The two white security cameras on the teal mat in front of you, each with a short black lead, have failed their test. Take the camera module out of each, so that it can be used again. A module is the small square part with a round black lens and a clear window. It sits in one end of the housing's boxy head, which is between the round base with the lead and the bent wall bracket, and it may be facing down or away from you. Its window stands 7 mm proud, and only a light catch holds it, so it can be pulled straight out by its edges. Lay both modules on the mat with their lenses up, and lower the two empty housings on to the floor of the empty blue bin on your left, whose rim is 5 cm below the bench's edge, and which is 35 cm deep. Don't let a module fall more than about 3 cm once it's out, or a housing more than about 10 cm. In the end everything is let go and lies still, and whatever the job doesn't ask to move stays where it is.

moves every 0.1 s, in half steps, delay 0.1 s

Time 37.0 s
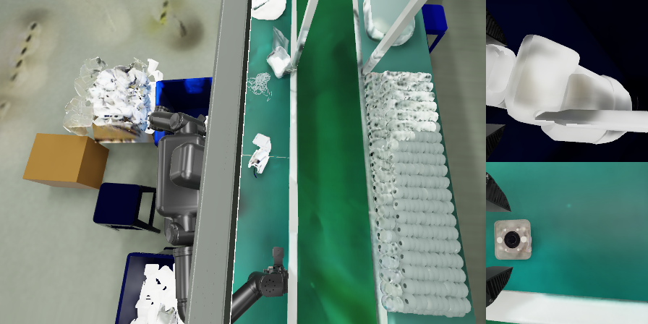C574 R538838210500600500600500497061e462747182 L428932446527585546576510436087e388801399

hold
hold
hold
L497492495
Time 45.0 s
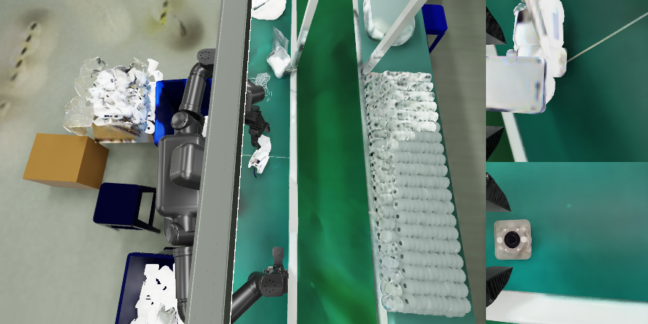C574 R537838210500600500600500497061e462747182 L528816374534592481549500587088e461745441

L501518494
L501516496
L501516496
L501512496
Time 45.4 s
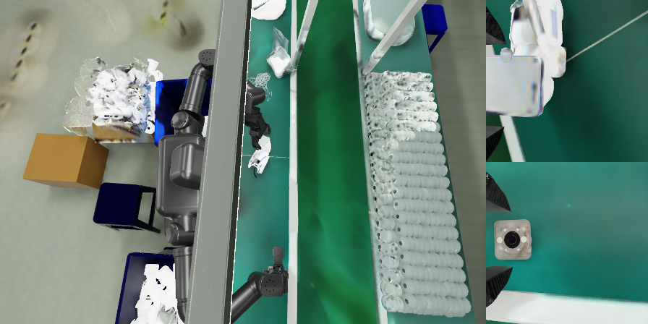C574 R537838210500600500600500497061e462747182 L529819373534592480550500587088e462746441

L500510498
L500508498
L500506500500498502460
L500504500500498502460
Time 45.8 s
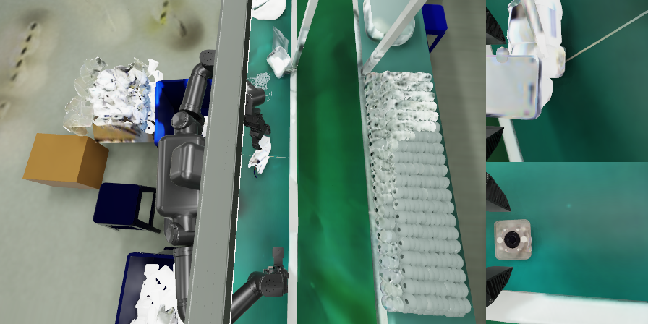C574 R537838210500600500600500497061e462747182 L529820373534592480550500587086e462746441

L498504500500498502460
L498504500500500500460
L498504498500500500460
L497502497500500500460
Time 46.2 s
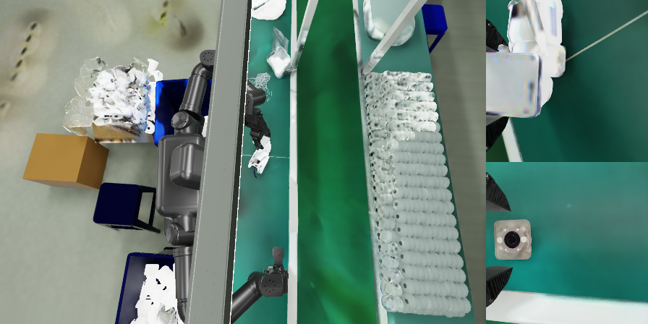C574 R537838210500600500600500497061e462747182 L530820373534592481549500587064e463746440

L496502499500500502460
L496492499
L496482499
L500474498
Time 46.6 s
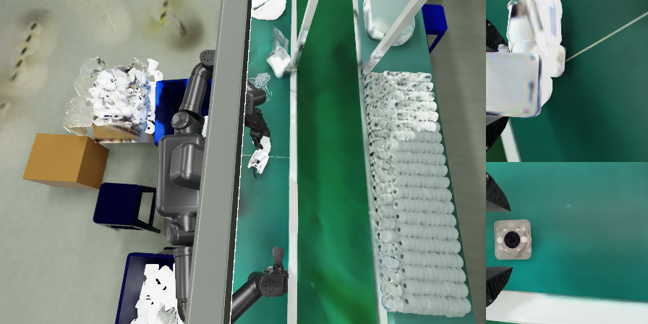C574 R537838210500600500600500497061e462747182 L529820373532593481549501587064e463746440

L510468502
L510476502
L512486503
L508492502
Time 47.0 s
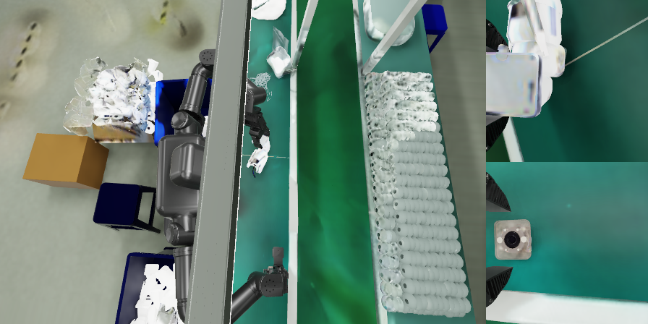C574 R537838210500600500600500497061e462747182 L528817373532593480549502587064e463745440

L508492502
L508492502
L508492502
L506494501
L504496501
hold
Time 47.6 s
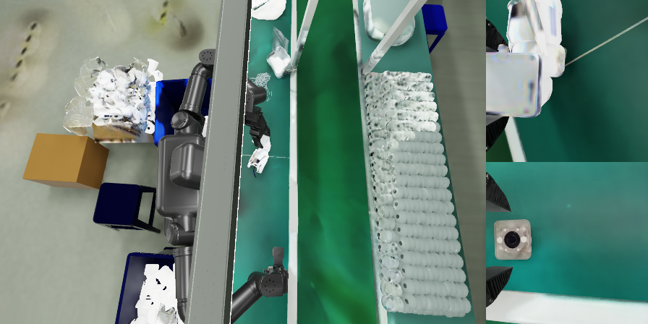C574 R537838210500600500600500497061e462747182 L529816373533592481549501587064e463745440

hold
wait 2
L484500486491498504490e489506504
L447498450466492517490e462516514
L406484406434484531490e428532521
